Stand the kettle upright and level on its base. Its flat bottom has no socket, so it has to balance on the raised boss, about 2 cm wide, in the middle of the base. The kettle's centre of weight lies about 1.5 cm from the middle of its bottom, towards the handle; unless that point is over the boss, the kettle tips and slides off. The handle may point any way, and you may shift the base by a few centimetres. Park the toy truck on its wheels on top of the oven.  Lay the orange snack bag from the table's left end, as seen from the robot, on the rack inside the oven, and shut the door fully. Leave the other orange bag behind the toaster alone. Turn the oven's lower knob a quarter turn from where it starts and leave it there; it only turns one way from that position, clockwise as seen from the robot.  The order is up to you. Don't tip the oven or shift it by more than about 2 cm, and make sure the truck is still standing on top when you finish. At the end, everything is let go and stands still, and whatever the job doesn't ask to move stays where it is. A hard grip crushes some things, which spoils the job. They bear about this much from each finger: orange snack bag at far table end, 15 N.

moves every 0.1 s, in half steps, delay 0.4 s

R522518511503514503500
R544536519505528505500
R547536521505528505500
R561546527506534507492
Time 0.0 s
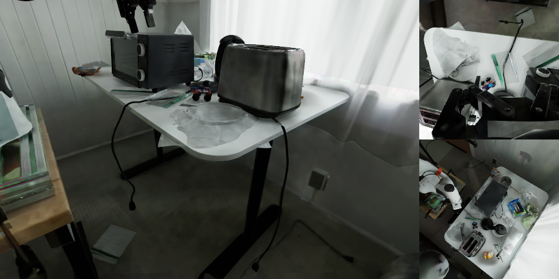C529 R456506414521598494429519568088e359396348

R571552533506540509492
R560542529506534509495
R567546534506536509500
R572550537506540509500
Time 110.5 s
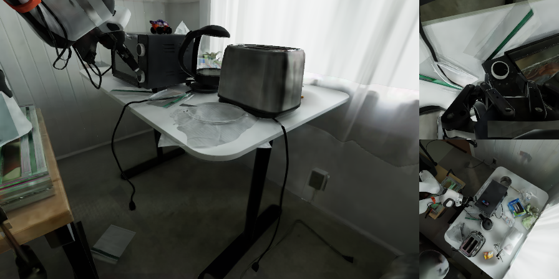C529 R437536443525579556444465575058e424446299

R496504493
R498502494
hold
hold
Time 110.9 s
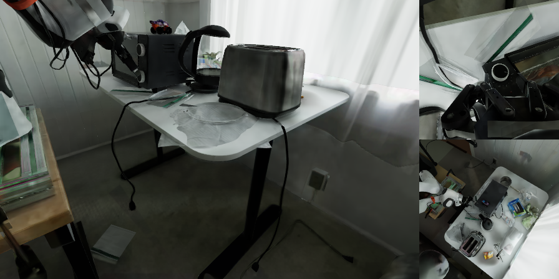C529 R436537443524579556442465574058e424443300

hold
hold
hold
hold
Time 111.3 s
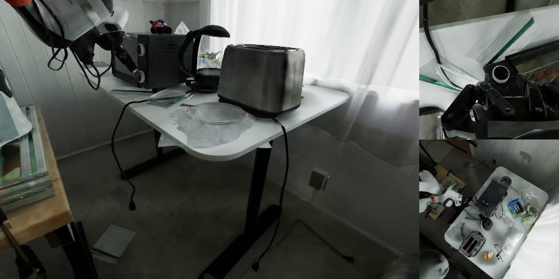C529 R436537442524579556441466573058e423441301

R501498504
R501498504
R501498504
R501498504
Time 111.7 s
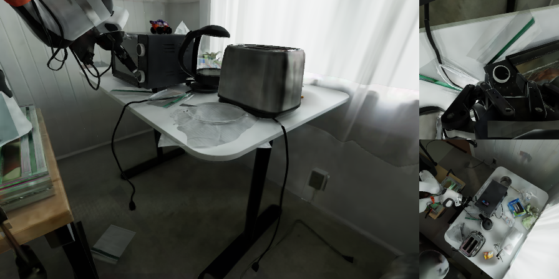C529 R436537442524579556441466573058e423441301

R501498504
R501498504
hold
hold
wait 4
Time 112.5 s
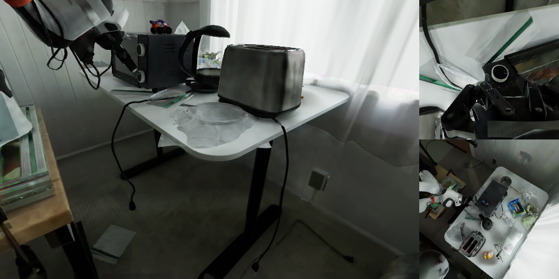C529 R435537442524579557441466573058e423442300

done
